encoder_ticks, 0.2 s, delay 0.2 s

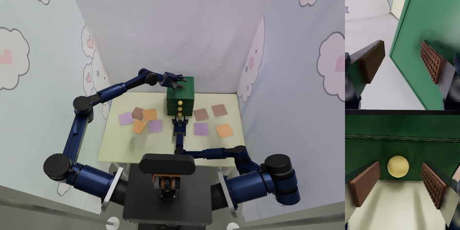R joints 139 -108 43 -25 -72 -57, 564 -38 48, 95 0 -30, 0 -100 0, 53. L joints -5 76 -49 -121 33 111, 681 -49 273, 37 -67 -65, -32 56 -76, 45. Camera -187 -29 1282, 52 3 -85, 4 -100 -1
3626,825,2541,1758,1228,1398,53,1992,2914,1491,676,2421,3312,45

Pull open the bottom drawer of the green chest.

3629,819,2526,1760,1237,1400,46,1998,2916,1489,684,2415,3309,45
